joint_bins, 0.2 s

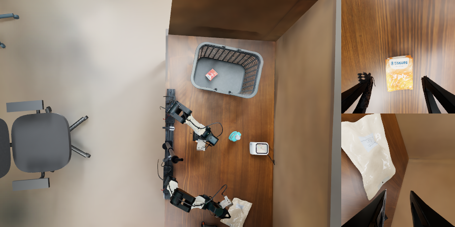R joints -24 97 41 30 9 -79, 411 -463 133, 76 -50 -42, 27 -34 90, 36. L joints -36 91 53 -44 12 57, 218 51 67, 0 -27 -96, -100 6 -1, 78. Camera -56 186 2009, 3 2 -100, 100 3 3

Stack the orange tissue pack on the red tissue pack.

128 128 128 128 128 128 88 127 131 122 138 128 124 189
